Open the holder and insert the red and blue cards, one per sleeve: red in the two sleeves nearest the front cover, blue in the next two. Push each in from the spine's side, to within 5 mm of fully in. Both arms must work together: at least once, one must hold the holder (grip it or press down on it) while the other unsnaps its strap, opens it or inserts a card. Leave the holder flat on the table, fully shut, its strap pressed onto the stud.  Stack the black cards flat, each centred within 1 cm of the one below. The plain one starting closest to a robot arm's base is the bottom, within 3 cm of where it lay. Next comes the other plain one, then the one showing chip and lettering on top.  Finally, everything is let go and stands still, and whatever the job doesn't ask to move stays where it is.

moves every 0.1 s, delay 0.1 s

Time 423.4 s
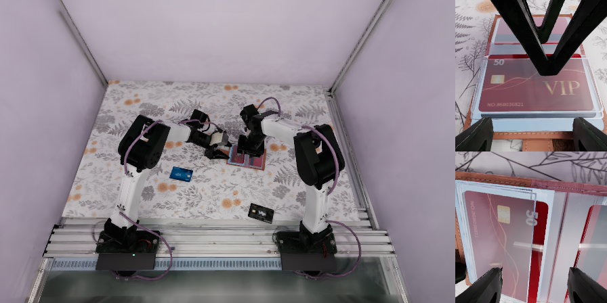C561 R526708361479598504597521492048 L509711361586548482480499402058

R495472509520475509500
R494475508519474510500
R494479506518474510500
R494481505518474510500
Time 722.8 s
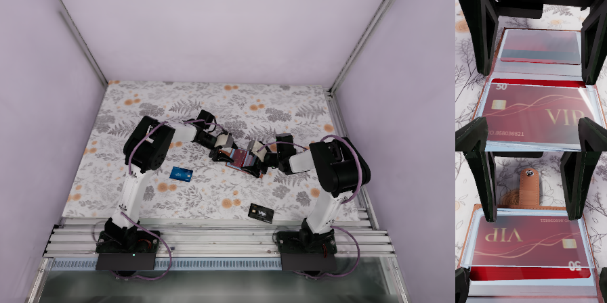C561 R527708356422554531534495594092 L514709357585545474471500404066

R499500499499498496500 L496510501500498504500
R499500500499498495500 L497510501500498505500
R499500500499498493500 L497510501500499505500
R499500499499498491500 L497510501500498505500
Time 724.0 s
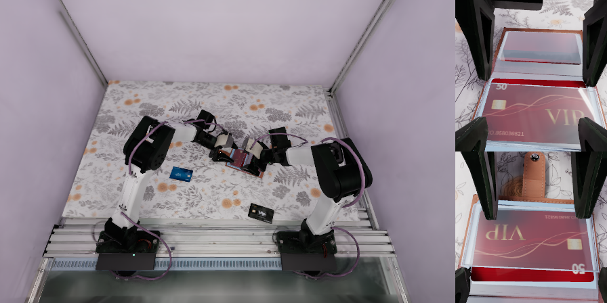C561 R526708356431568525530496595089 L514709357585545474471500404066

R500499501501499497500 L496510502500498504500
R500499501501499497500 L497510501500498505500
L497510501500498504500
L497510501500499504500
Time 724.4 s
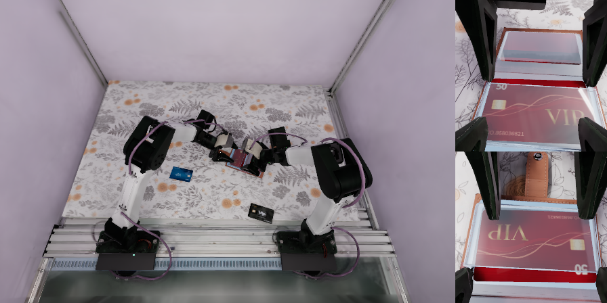C561 R526708356432569524530496595087 L514709357585545474471500404066

L497510501500498504500
L497510501500498505500
L497510501500498505500
L497510501500498504500
L497510501500498505500
L497510501500498504500
L496510501500498504500
L496510501500498505500
L497510501500498505500
L497510501500498504500
L497510501500498504500
L496510501500498504500
L497510501500498505500
L497510501500498505500
R500499501501498498500 L497510501500498505500
R500499501501498498500 L497510501500498504500
R500500501 L496510501500498504500
R500500501499498499500 L496510501500498505500
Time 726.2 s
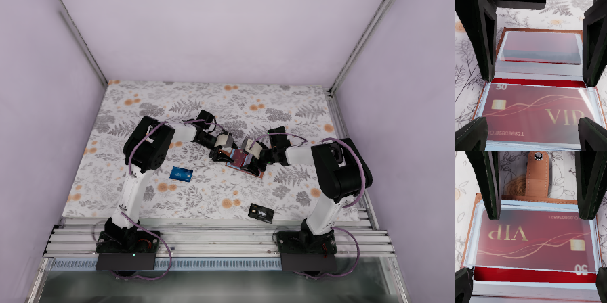C561 R525708356432569524529495596087 L514709357585545474471500404066

L497510501500498505500
R500501501498499499500 L497510501500498504500
R500501501498499500500 L497510501500498504500
R500501501497500501500 L497510501500498504500
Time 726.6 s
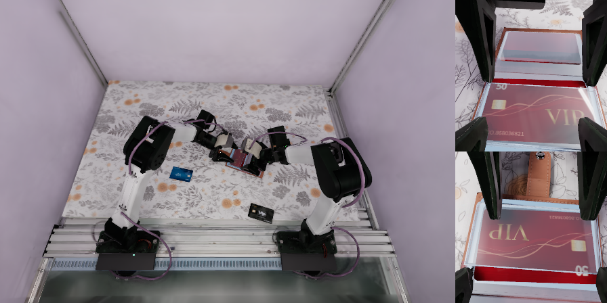C561 R525708356432570523528496596087 L514709357585545474471500404066

R500501501496501501500 L497510501500498505500
R500501501495502502500 L497510501500498505500
R500501501496502502500 L496510501500498504500
R500501501496503502500 L497510501500498504500
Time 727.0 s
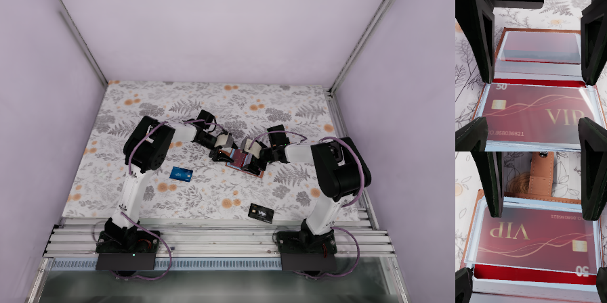C561 R525709356433571521526496597087 L514709357585545474471500404066

R500501501496503502500 L496510501500498504500
R500501501496503502500 L497510501500498504500
R500501501496503502500 L497510501500498504500
R500501501496503503500 L497510501500499504500
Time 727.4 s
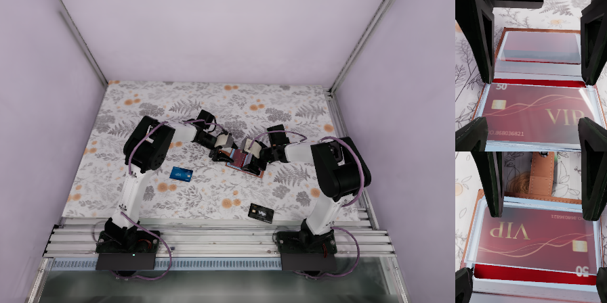C561 R525709356433571521525496597087 L514709357585545474471500404066

R500501501497503503500 L497510501500499504500
R500501501497503503500 L497510501500498504500
R500501501496503503500 L497510501500498505500
R500501501496503503500 L497510501500498505500
R500501501496503503500 L497510501500498504500
R500501501496503503500 L497510501500498504500
R500501501496503503500 L497510501500498504500
R500501501496503503500 L497510501500498504500
R500501501496503503500 L497510501500498504500
R500501501497503502500 L497510501500498504500
R500500501498504502500 L497510501500498504500
R500500501499504502500 L497510501500498504500
R500499501500504502500 L497510501500498504500
R500499500501504502500 L497510501500498504500
R500498500502504502500 L497510501500498504500
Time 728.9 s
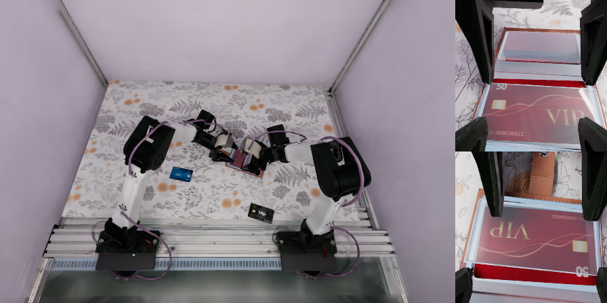C561 R525709356433571521525495597087 L514709357585545474471500404066

R500498501501504501506 L497510501500498504500
R500498501501504501506 L497510501500498504500
R500498501501504501500 L497510501500498504500
R499499500500504502500 L496510501500498505500
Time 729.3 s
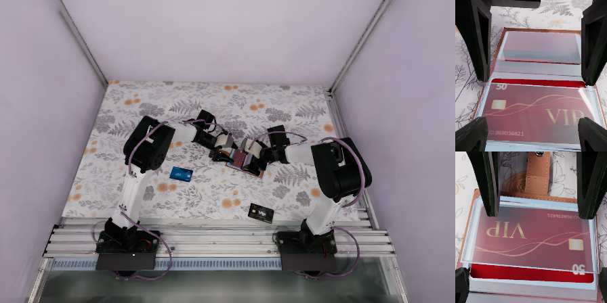C561 R526708356433571523527494596092 L514709357585545474471500404066

R499499500501505502500 L497510501500498505500
R499499501501505501500 L497510501500498505500
R499499500501504501500 L497510501500498505500
L496510502500498505500
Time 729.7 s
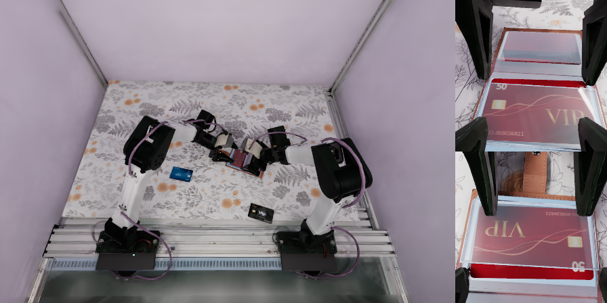C561 R526709356434571524530495595092 L514709357585545474471500404066

L496510502500498505500
L497510501500498505500
R499499500500502501500 L497510501500498505500
R499500500 L497510501500498505500
R499500500499502501500 L497510501500498505500
L497510501500498505500
R498500501498502502500 L497510502500498505500
R498500501498502502500 L497510501500498505500
R498500501497502502500 L497510501500498505500
R498500501497502503500 L497510501500498505500
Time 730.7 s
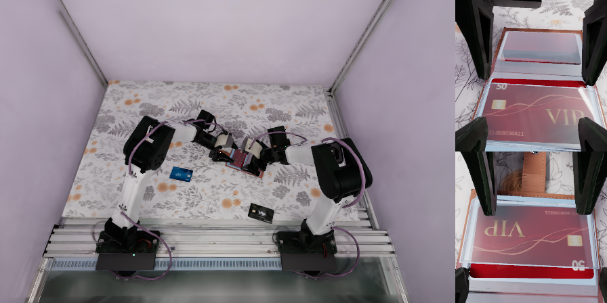C561 R526709356434571524530496595092 L514709357585545474471500404066

R498500501497502503500 L497510501500498504500
R498500501498502503500 L496510502500498505500
R499500501498502502500 L497510501500498505500
R499500502498502502500 L497510501500498505500
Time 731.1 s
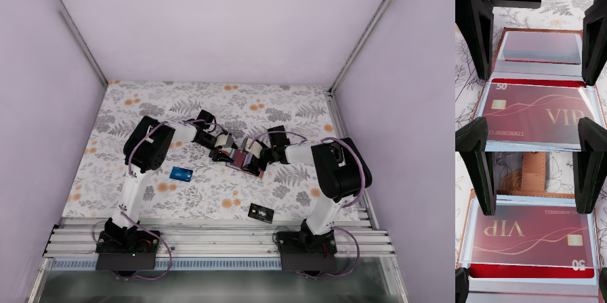C561 R526709356434571524531497595092 L514709357585545474471500404066

R499500501498502502500 L497510501500498505500
R499500501498502502500 L497510501500498505500
R499500502498502503500 L497510502500498505500
R499500501498502503500 L497510501500498505500
R499500501498502502500 L497510501500498505500
R499500501499502502500 L497510501500498505500
R499500502499502502500 L497510501500498505500
R499500501499502502500 L497510501500498505500
R499500501499502503500 L497510501500498505500
R498500501499501503500 L496510502500498505500
R498500501499501503500 L497510502500498505500
R499500501498501502500 L497510501500498505500
R499500501498501502500 L497510501500498505500
R499501501498501503500 L497510501500498504500
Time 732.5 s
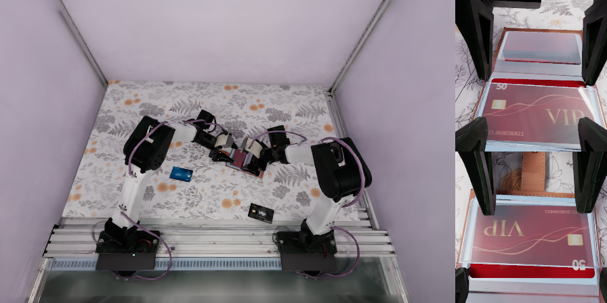C561 R526709357434572523531498595092 L514709357585545474471500404066

R499500500498501503500 L497510501500498505500
R499500500498501503495 L497510501500498505500
R499500501498501503495 L496510502500498505500
R499500501498501503495 L497510501500498505500
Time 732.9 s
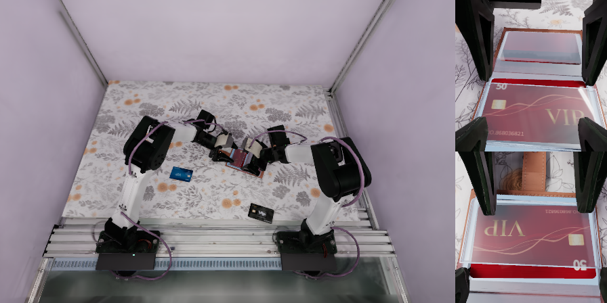C561 R526709356434572522531499595090 L514709357585545474471500404066

R499500501499501502495 L497510501500498505500
R499500501499501502495 L497510501500498505500
R499500500499501502495 L497510501500498505500
R499500500499501502508 L497510501500498505500
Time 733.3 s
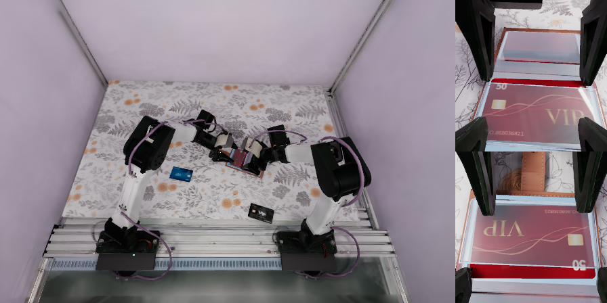C561 R526709357434572522531499595088 L514709357585545474471500404066

L497510501500498505500
L497510501500498505500
L497510502500498504500
L497510501500498505500
L497510501500498505500
L497510501500498505500
L497510501500498505500
L497510502500498505500
L497510502500498505500
L497510501500498505500
L497510501500498505500
L497510501500498505500
L497510502500498505500
R500500500499499502500 L497510502500498504500
L497510501500498505500
R500500500499498502500 L497510501500498505500
R500500499499497502500 L497510501500498505500
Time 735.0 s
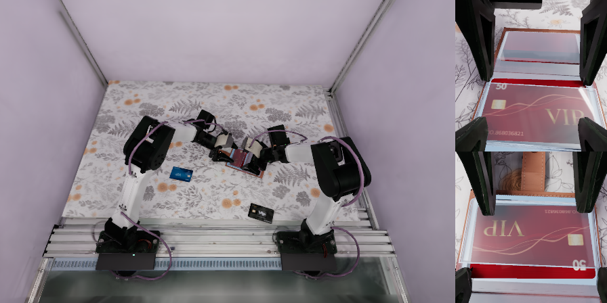C561 R526709357434571522531499595088 L514709357585545474471500404066

R501500499499496502500 L497510501500498504500
R501500499499496502500 L497510501500498504500
R501500499499496502500 L497510501500498505500
R501500499499496502500 L497510501500498505500
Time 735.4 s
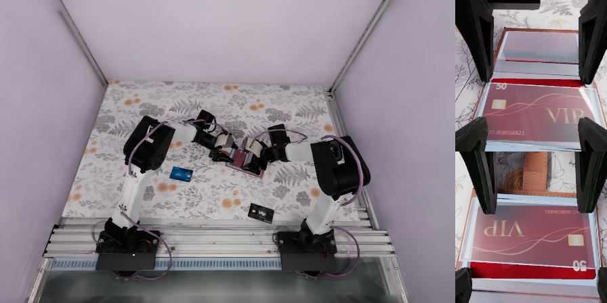C561 R526709357433571520529500596088 L514709357585545474471500404066

R502500499500495501500 L497510501500498504500
R502500499500496501500 L497510501500498504500
R501500498500497501500 L497510502500498504500
L497510501500498505500
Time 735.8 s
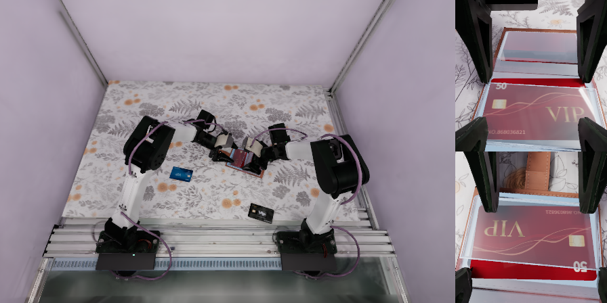C561 R526709357432571518526501597088 L514709357585545474471500404066

L497510501500498505500
L497510501500498504500
L497510501500498504500
L497510502500498504500
L497510501500498504500
L497510501500498505500
L497510501500498505500
L497510501500498504500
L497510501500498504500
L497510502500498504500
L497510502500498504500
L497510501500498504500
R502500499 L497510501500498504500
R502500498 L497510501500498505500
R503500498500497501500 L497510501500498505500
R503500498500497501500 L497510501500498504500
R503500498500497501500 L497510501500498504500
R503500497500497501500 L497510501500498504500
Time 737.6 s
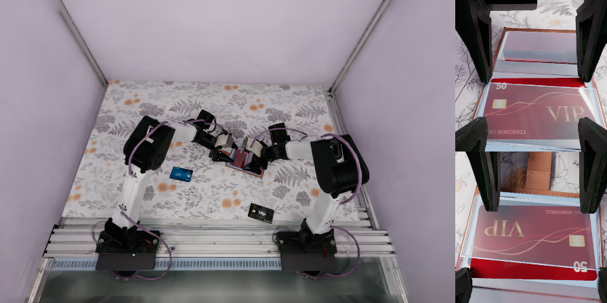C561 R527709357432571517525501597088 L514709357585545474471500404066

R504499497500497501500 L497510501500498505500
R503500497500496501500 L497510501500498505500
R502500496500497501500 L497510502500498504500
R502500496 L497510502500498504500
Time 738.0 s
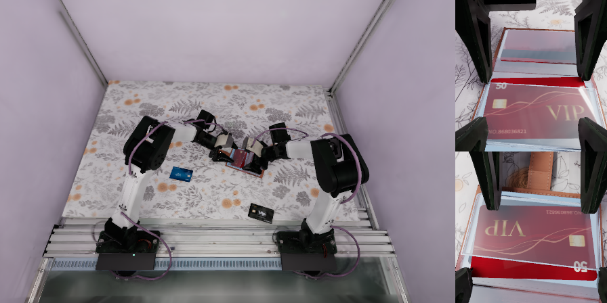C561 R527709357431570516523501597088 L514709357585545474471500404066

R502500497 L497510502500498505500
R502500497 L497510501500498505500
R502500497 L497510501500498505500
R502500497 L497510501500498505500
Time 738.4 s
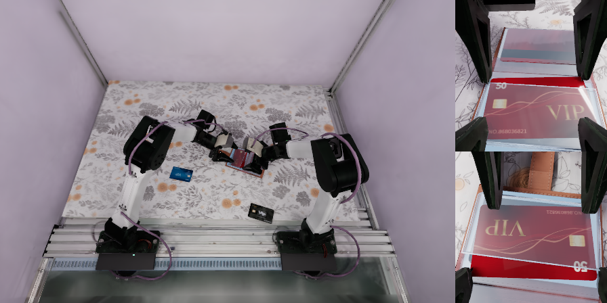C561 R527709357430570516522501597088 L514709357585545474471500404066

R502500497 L497510502500498505500
R502500497 L497510502500498505500
R502500497 L497510502500498505500
R502500497 L497510501500498505500
R501500496 L497510501500498505500
R502500497 L496510502500498505500
R501500497 L497510501500498505500
R502500497 L497510501500498505500
R501500497 L497510501500498505500
R501500497499499499514 L497510502500498505500
R501500497499499499506 L497510501500498505500
R502500497499499500505 L497510501500498505500
R502501498 L497510501500498505500
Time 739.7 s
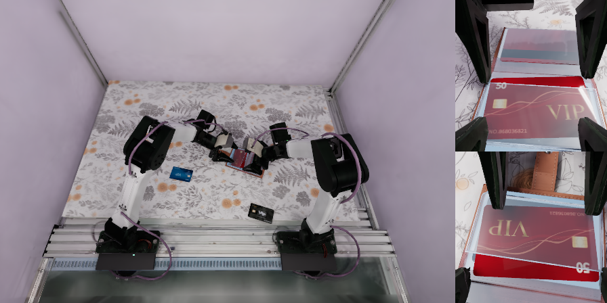C561 R527709356430570514520500598092 L514709357585545474471500404066

R502501498 L497510501500498505500
R502501498 L497510502500498505500
R502498499 L497510501500498505500
R502495499 L497510502500498505500
R502493499 L497510502500498505500
R502490499 L497510502500498505500
R502490499 L497510501500498505500
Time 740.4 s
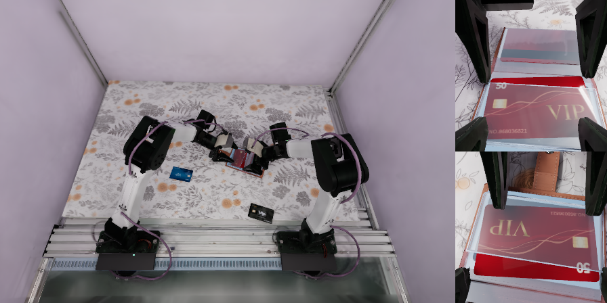C561 R527709356430570514520500598092 L514709357585545474471500404066

R502491499 L497510502500498505500
R501491499 L497510502500498504500
R499491500 L497510501500498505500
R499491500 L497510502500498505500
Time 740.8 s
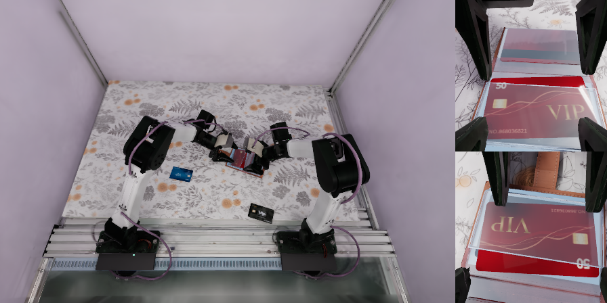C561 R527709356430571514520501598093 L514709357585545474471500404066

R499491500 L497510502500498505500
R499492500 L497510502500498505500
R498493501 L497510501500498505500
R497493503 L497510502500498505500
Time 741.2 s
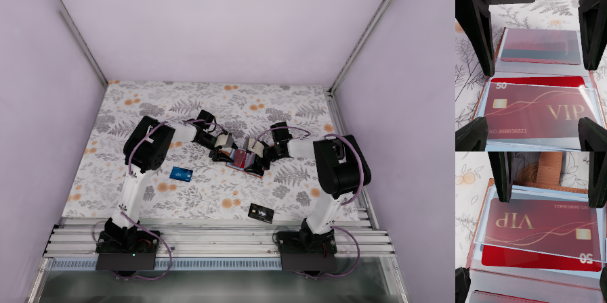C561 R528708354432572512520503598093 L514709357585545474471500404066

R496493509504501503500 L497510502500498504500
R495491513506501503500 L497510502500498504500
R495492512506501503500 L497510502500498505500
R495492512506501503500 L497510501500498505500
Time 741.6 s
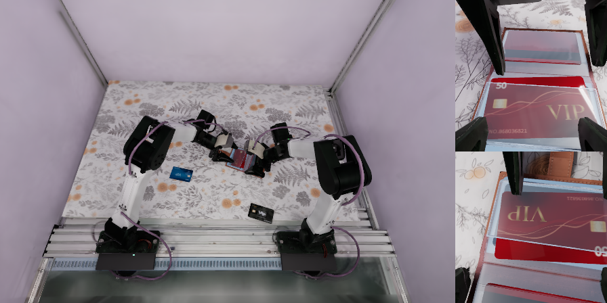C561 R529709352432573510520506598093 L514709357585545474471500404066

R496492512506501503500 L497510501500498505500
R496493511506501502500 L497510502500498505500
R499494507506504505495 L497510502500498505500
R501495504506507507495 L497510502500498505500
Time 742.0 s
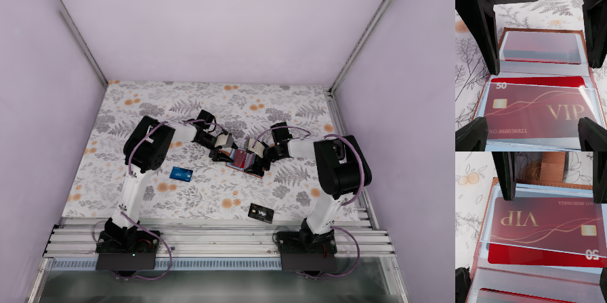C561 R528708354432572512522505597092 L514709357585545474471500404066

R503496503506510509495 L497510502500498505500
R503496503506511510495 L497510502500498505500
R502495507505509509495 L497510502500498505500
R501495507503506506495 L497510502500498505500
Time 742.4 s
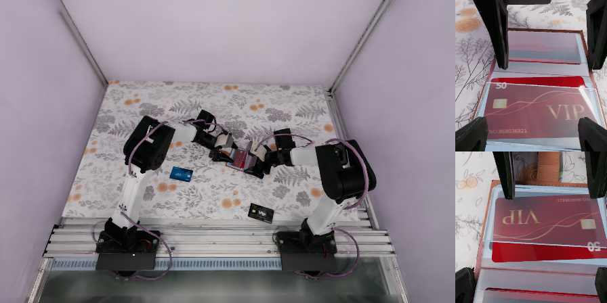C561 R529708352429567521530502595085 L514709357585545474471500404066

R500496507502503503495 L497510502500498505500
R500497506502501502495 L497510502500498505500
R500499506502502503495 L497510502500498504500
R501502504502503504495 L497510502500498504500
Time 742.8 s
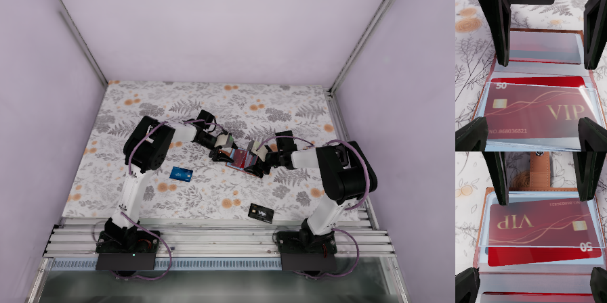C561 R529708353427564525533501594079 L514709357585545474471500404066

R500505502502503505495 L497510502500498505500
R500507500501503505495 L497510501500498505500
R498506501501501504495 L497510501500498504500
R497506502500501503495 L497510502500498505500
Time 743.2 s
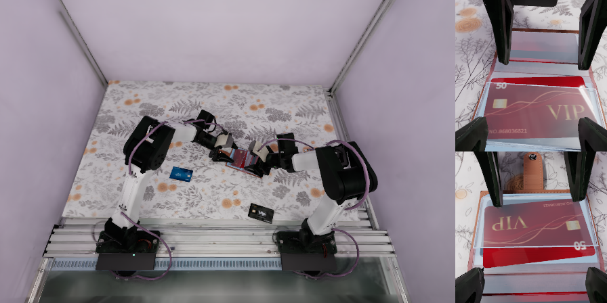C561 R530708354426561529537500593072 L514709357585545474471500404066

R496505501500500502495 L497510502500498505500
R496506500499499501495 L497510501500498505500
R496507498498499500495 L497510502500498504500
R496508498498499500495 L497510502500498504500
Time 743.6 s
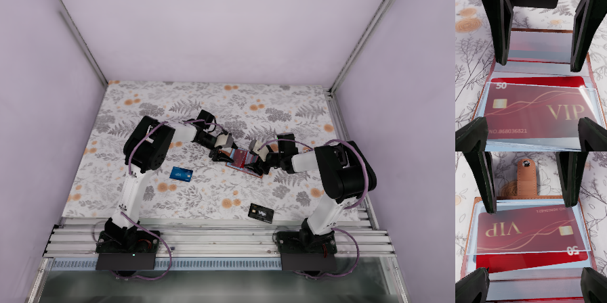C561 R529707355425559532538499592065 L514709357585545474471500404066

R495507499 L497510502500498505500
R495507499 L497510501500498505500
R495507498 L497510501500498504500
R495507498 L497510502500498505500
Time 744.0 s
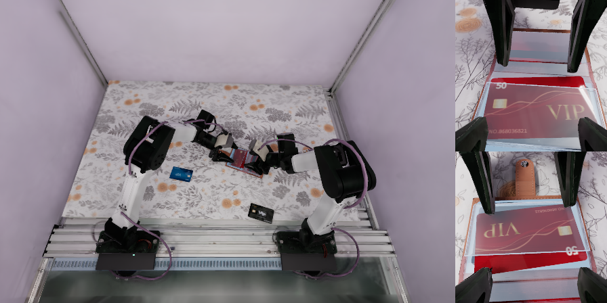C561 R529707356425558532539500592062 L514709357585545474471500404066

R495507498 L497510502500498505500
R495507498 L497510501500498505500
R495508498 L497510502500498505500
R496506498 L497510502500498505500
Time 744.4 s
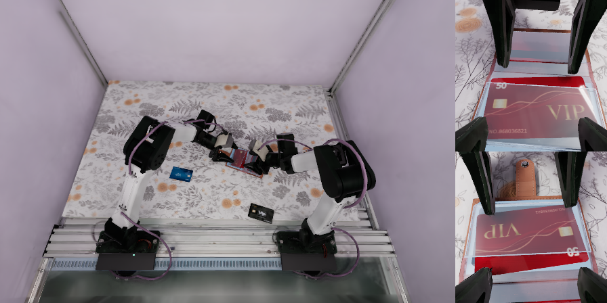C561 R529708355425559531539500592062 L514709357585545474471500404066

R498503500 L497510502500498505500
R498502500 L497510502500498505500
R498502500 L497510502500498505500
R499502500 L497510502500498505500
R499502500 L497510502500498505500
R499502500 L497510502500498504500
L497510501500498505500
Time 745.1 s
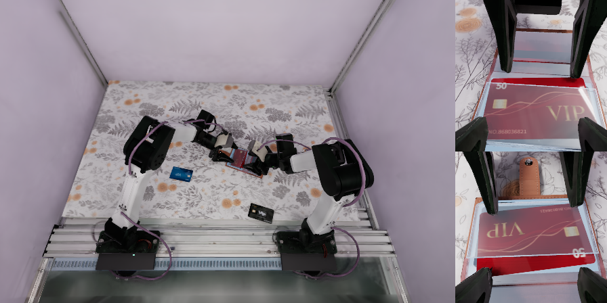C561 R528709355425558530538501593062 L514709357585545474471500404066

L497510502500498504500
L497510501500498504500
L497510501500498505500
R501502500 L497510501500498505500
R500502500 L497510501500498505500
R500502499 L497510502500498504500
R499502499 L497510502500498505500
R499502499 L497510502500498505500
R499502498 L497510501500498505500
R499502498 L497510502500498504500
R499502498 L497510502500498504500
R500503498 L497510502500498505500
R500503498 L497510501500498505500
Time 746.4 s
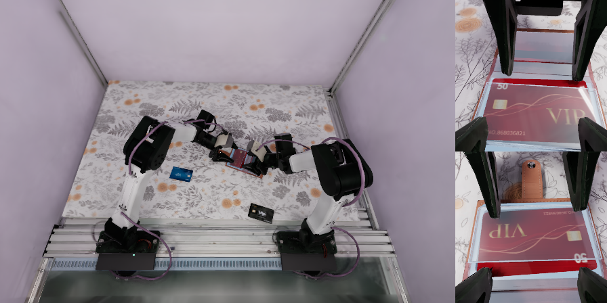C561 R527708355424558530537500593062 L514709357585545474471500404066

R501503498 L497510501500498505500
R501503498 L497510502500498504500
R502503498 L497510502500498504500
R502503498 L497510502500498505500
R502503498 L497510501500498505500
R502503498 L497510501500498504500
R502503498 L497510502500498504500
R502502498 L497510502500498505500
R502502498 L497510501500498505500
R502502498 L497510501500498504500
